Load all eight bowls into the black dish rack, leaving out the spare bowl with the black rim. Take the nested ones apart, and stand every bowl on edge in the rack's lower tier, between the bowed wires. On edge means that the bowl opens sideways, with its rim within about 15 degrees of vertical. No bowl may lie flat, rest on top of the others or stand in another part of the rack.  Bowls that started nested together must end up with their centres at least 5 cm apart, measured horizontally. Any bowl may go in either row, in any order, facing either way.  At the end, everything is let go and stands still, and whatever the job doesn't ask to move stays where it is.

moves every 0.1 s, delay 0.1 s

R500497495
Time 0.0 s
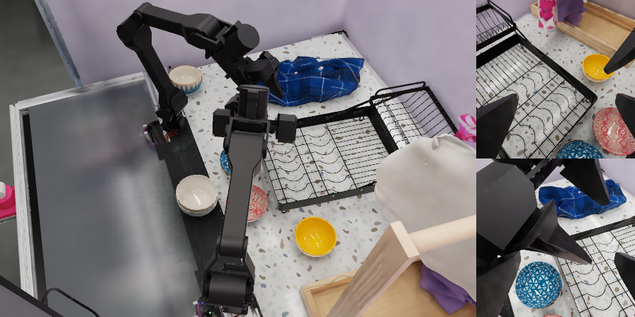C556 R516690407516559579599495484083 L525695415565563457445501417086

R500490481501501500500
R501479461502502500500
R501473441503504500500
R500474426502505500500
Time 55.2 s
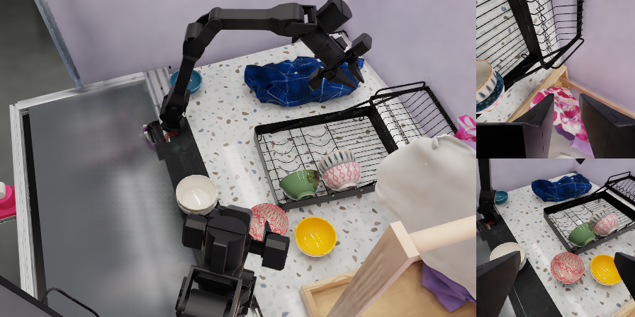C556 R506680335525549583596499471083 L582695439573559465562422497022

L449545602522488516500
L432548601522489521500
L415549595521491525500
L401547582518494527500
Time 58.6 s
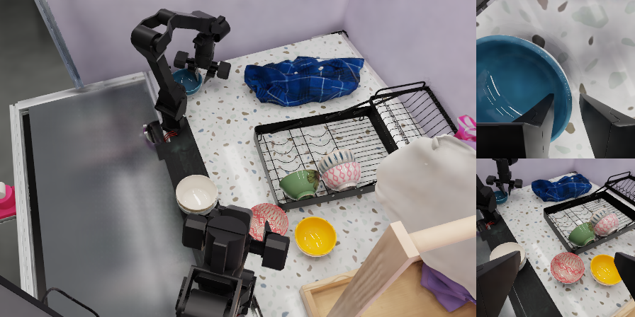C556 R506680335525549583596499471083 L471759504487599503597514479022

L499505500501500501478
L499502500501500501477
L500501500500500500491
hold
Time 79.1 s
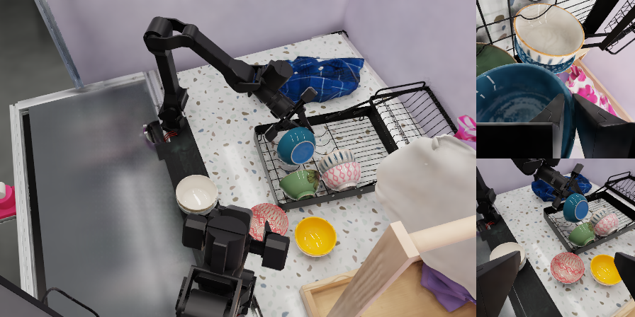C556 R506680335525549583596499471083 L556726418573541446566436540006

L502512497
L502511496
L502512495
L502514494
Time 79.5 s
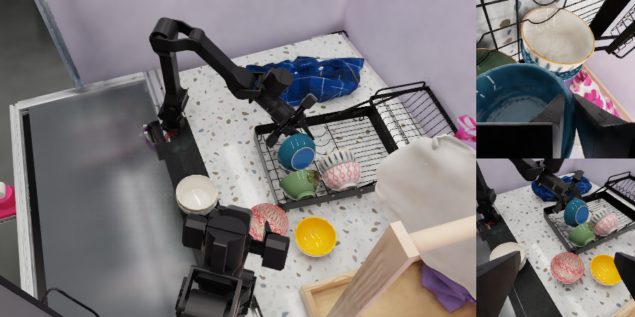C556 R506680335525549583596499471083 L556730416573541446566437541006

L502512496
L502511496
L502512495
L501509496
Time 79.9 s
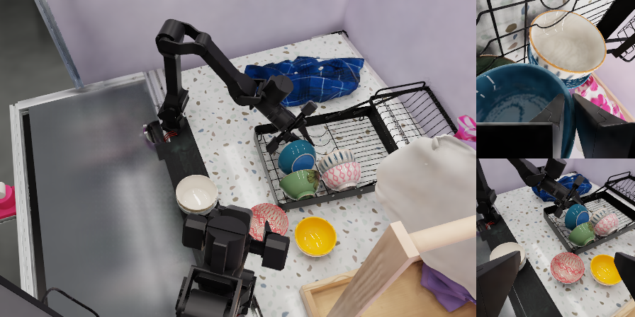C556 R506680335525549583596499471083 L557735414573541446566437541006

L501506497497501500494
L502506496495502499494
L502508495494502498494
L502508495495503498494
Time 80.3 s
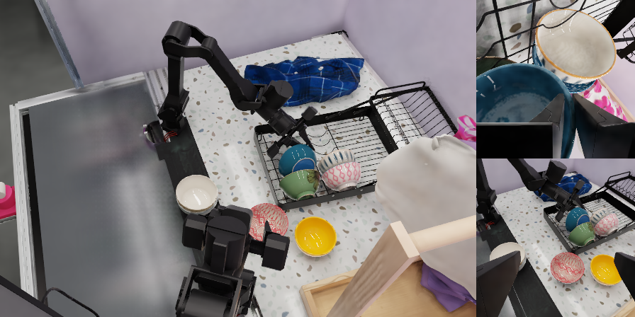C556 R506680335525549583596499471083 L557738413573538443566438542006

L502506494498503499494
L502506494501503501494
L503505493503503501494
L503506494503503502494
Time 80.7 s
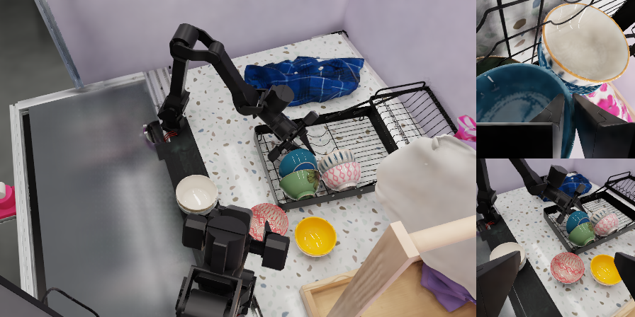C556 R506680335525549583596499471083 L558741410571536439567439541006

L501503496
L501501496505503501494
L502501495508505502494
L502501497506504501494
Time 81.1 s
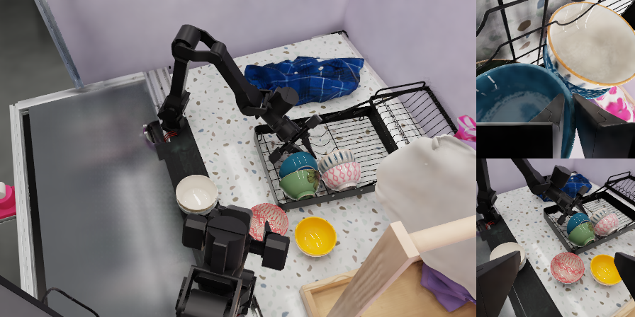C556 R506680335525549583596499471083 L559742408567541438570438535006

L501502498507503502494
L501503499509502503494
L501504500511502503494
L500505502510501503494
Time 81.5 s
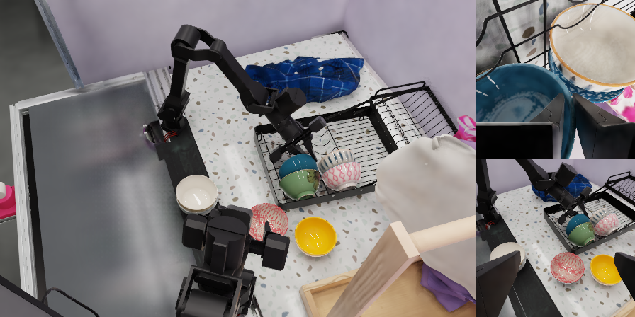C556 R506680335525549583596499471083 L559744407562551440574437524006

L500503501507501502494
L500503501507501502494
L500503502509501502494
L500503502508501502494
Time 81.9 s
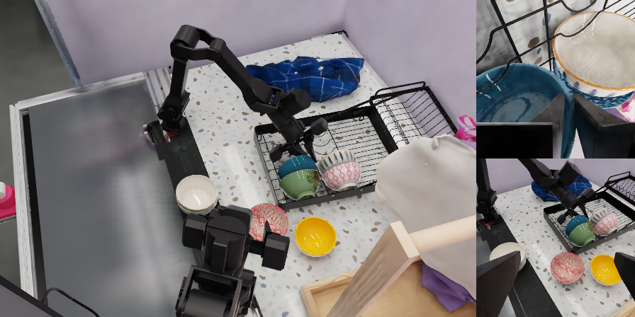C556 R506680335525549583596499471083 L559745408560559445576437516006

L501502500507500502494
L501502498508500502494
L501502497508500502494
L501502497508500502494
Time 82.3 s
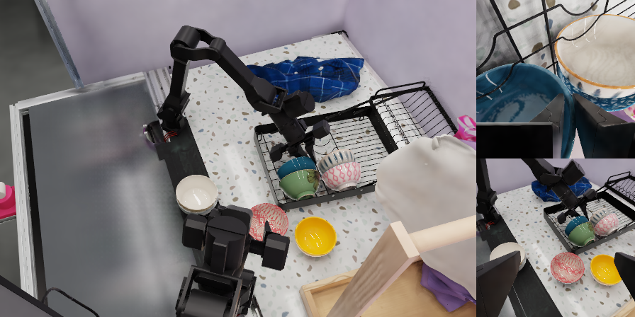C556 R506680335525549583596499471083 L558746407557566451578438508006

L502502498508499502494
L501502498507499501494
L501501500504500501494
hold
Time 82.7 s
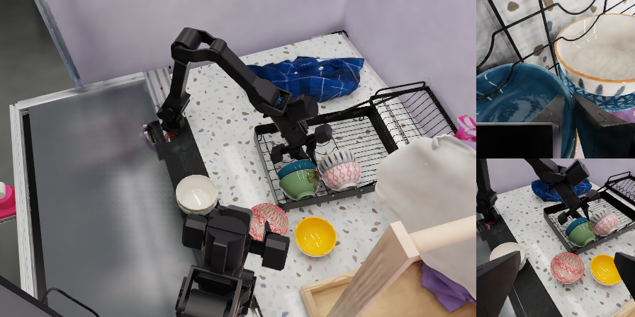C556 R506680335525549583596499471083 L559746406556571457579439502006

L501502501
hold
hold
L500500500500500500517
L500500500500500500517
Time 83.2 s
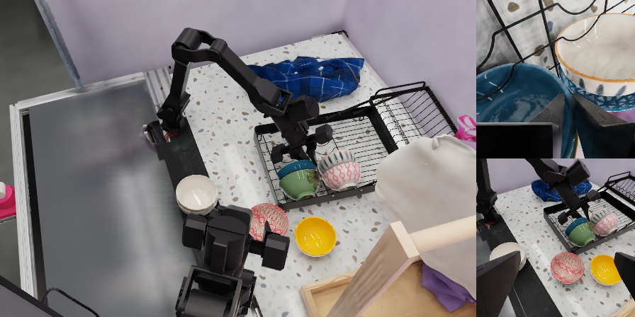C556 R506680335525549583596499471083 L559747406555572457579439501006

L498498502500500500516
L496495504
L494491507
L492490508
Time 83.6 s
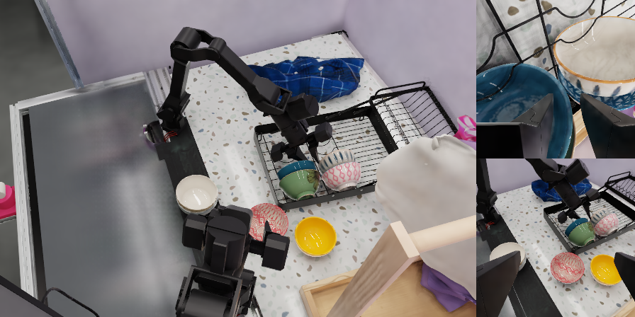C556 R506680335525549583596499471083 L558745407556571458579439502023

L493481507
L494474505
L496461502
L497454501
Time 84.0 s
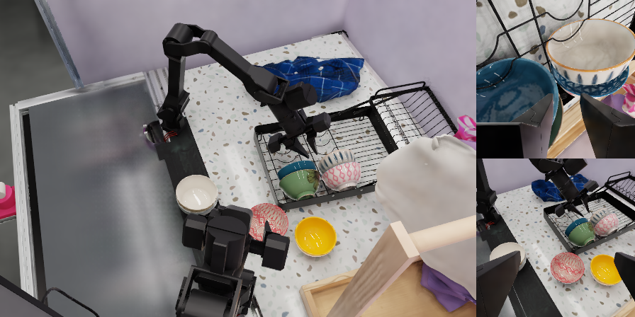C556 R506680335525549583596499471083 L556737410556572458579439502023

L498470500
L498490499
L498501499
hold
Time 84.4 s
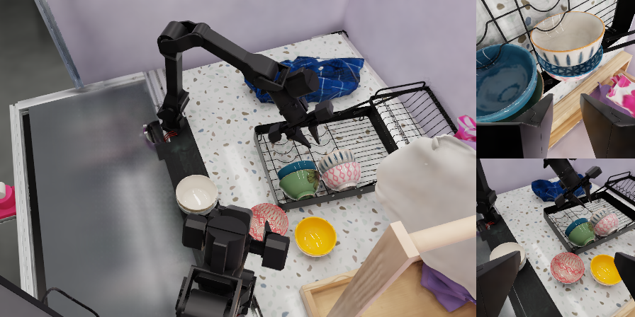C556 R506680335525549583596499471083 L556727410556571458579439502023

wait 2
L498500498501501500500
L495499495502504498500
L489499489504508496500
L483499484506512493500
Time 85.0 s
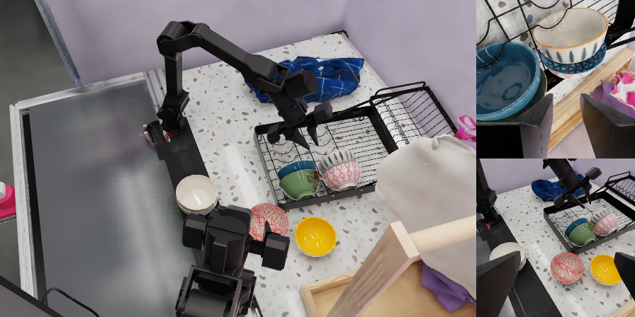C556 R506680335525549583596499471083 L555727408555571457578438498023

L477500479509515491500
L471500475510518489500
L466499473511522487500
L460501472513524485500
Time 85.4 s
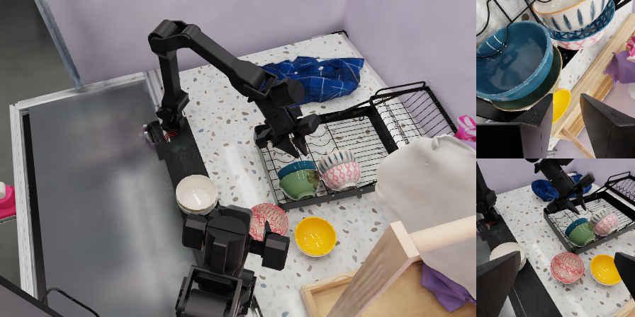C556 R506680335525549583596499471083 L544727400554569452566430473023

L456501473513526483500
L453502473514527482500
L450503476514529481500
L447504478514530479500
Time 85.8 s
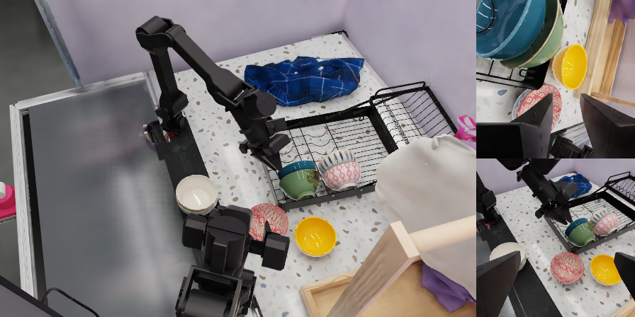C556 R506680335525549583596499471083 L526728389550566444532426441023

L446506481513530477500
L445507485512530476500
L445507489512530476500
L447507492511530475500
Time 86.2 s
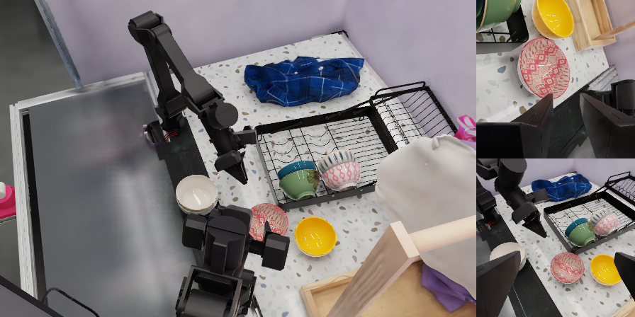C556 R506680335525549583596499471083 L503730383544561434479435427023

L448508495510529475500
L450510499509528475500
L454510502507526475500
L458511504506524476500
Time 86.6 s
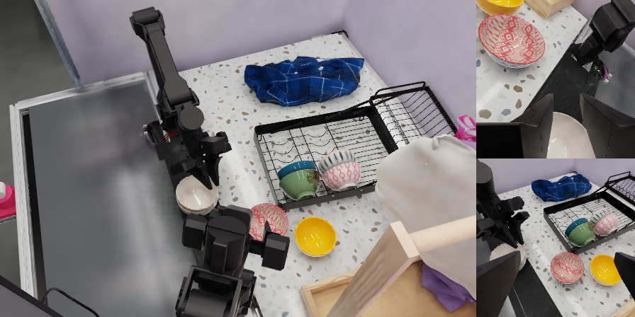C556 R506680335525549583596499471083 L483734382534556424432459439023

L461510505505523478500
L465510506504521479500
L470510507503519481500
L475509508502516483500
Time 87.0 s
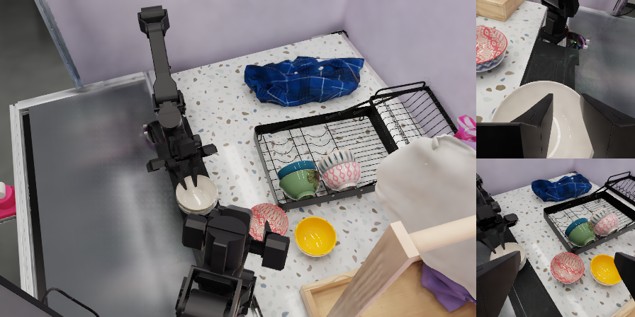C556 R506680335525549583596499471083 L468738384525551418408487464023

L479507507501513486500
L484506506501510488500
L488505504501508491500
L493503502501505495500
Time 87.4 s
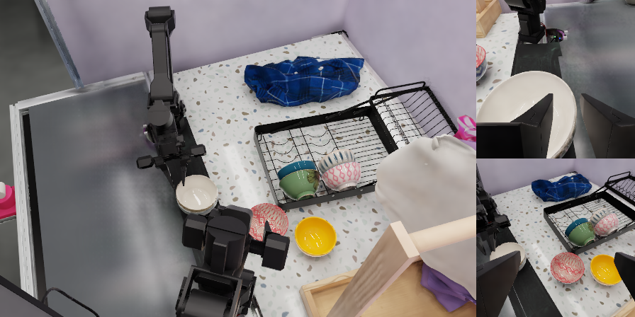C556 R506680335525549583596499471083 L461741387519548414402505481023

L497501501
hold
hold
hold
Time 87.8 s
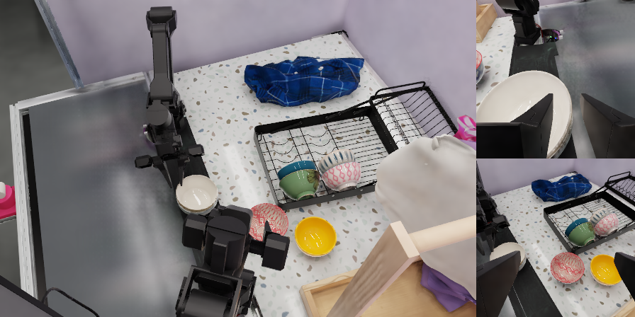C556 R506680335525549583596499471083 L460741387518548414402509484023

hold
L501502494497500501500
L500503488495500501500
L501503486494499502500
L500502491496499501500
L501503493497499501500
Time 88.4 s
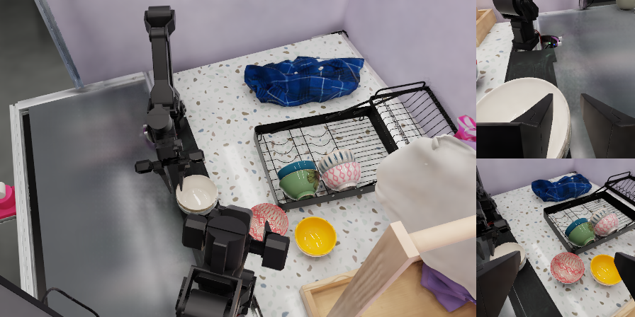C556 R506680335525549583596499471083 L460742383518543411402506483023

L501504491
L502506491
L501508492
L501510495
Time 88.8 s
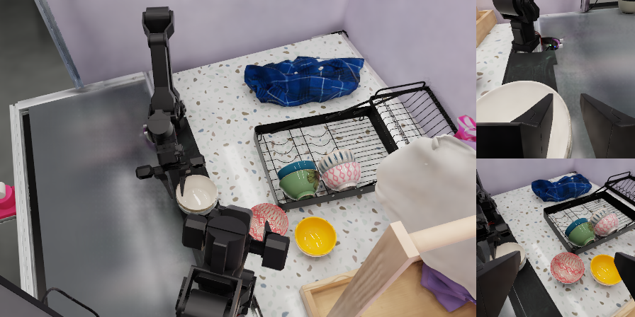C556 R506680335525549583596499471083 L461744380518541411402505482023

L501512498
L501511500
L500508500
L500504500499500500476
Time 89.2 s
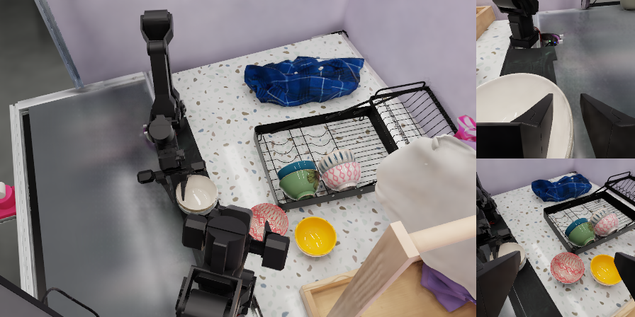C556 R506680335525549583596499471083 L461748379518541411402505482023

L500501500499500500476
L500501501501500500490
L500501500501501500494
L500501500500500500494
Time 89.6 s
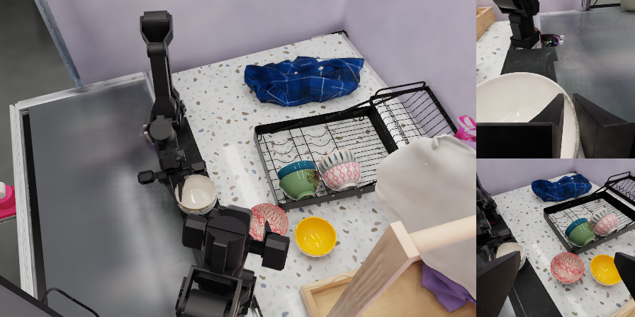C556 R506680335525549583596499471083 L461748379519540410402505482006

L500501500500500500494
L499498500
L500494500
L500490500
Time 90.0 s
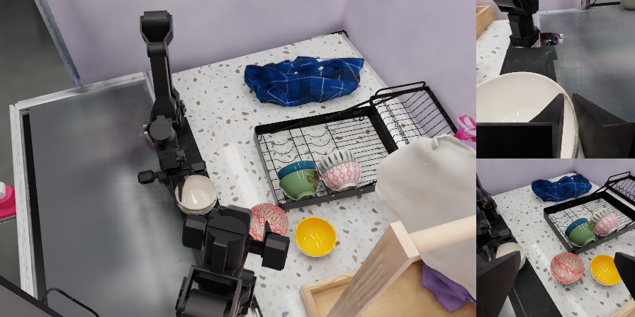C556 R506680335525549583596499471083 L461749380518541411402505482006

L501486499
L501478499
L501473499
L500465499
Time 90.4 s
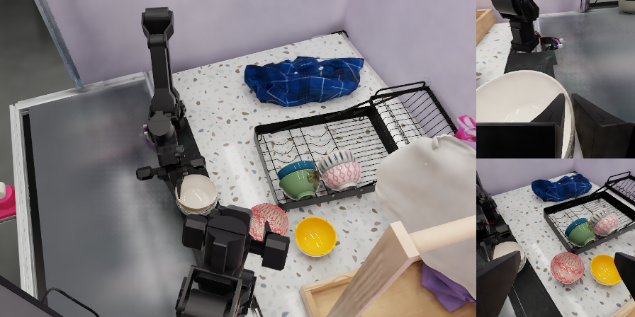C556 R506680335525549583596499471083 L461743380518542411402505482005

L500459499
L500455500
L500454500
L501454500
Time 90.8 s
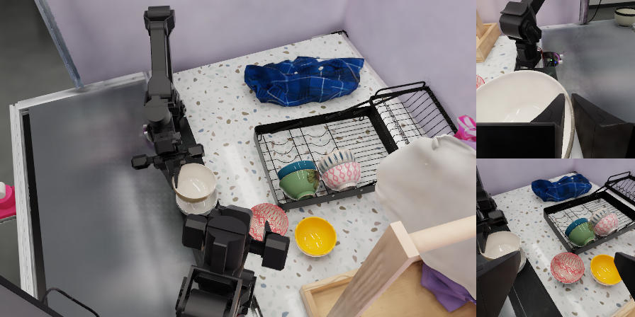C556 R506680335525549583596499471083 L461727379518542411402505482005

L500455500
L500472500
L500489500
hold
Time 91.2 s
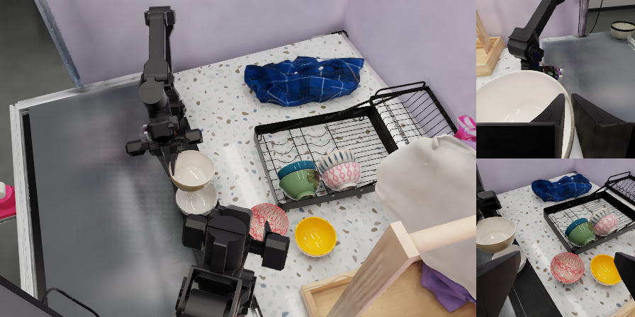C556 R506680335525549583596499471083 L461714379518541411402505482005

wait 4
L502499499499499501495
L508498498499497504495
L516496496498493507495
L525495494497489511495
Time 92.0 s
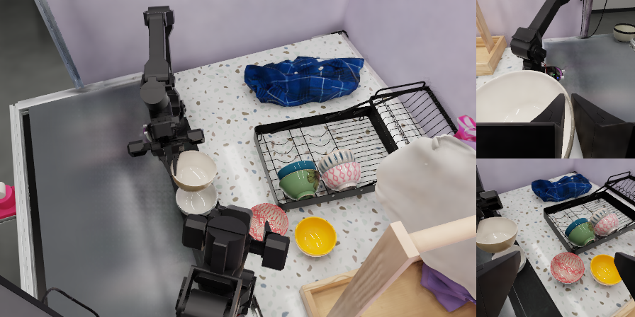C556 R506680335525549583596499471083 L463714379519541411402501479005

L532494493495487514495
L541493494493484517495
L549493495492481520495
L556493498490478522495
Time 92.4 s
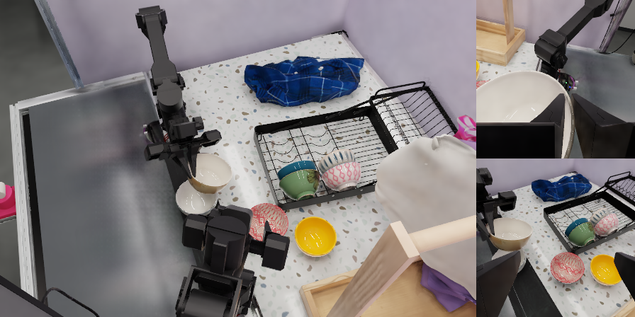C556 R506680335525549583596499471083 L476711376529540413410479461005

L564493503488477523495
L569493508486476523495
L574493514484475524495
L576494521482474523495
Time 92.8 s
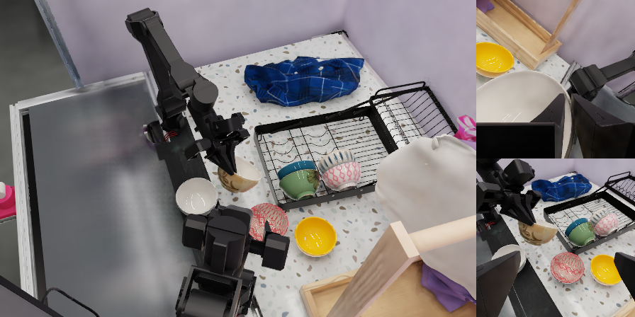C556 R506680335525549583596499471083 L502709377545539420440446441004

L579495530480473523495
L579497538479474522495
L577499546478475520495
L573500553478476518495
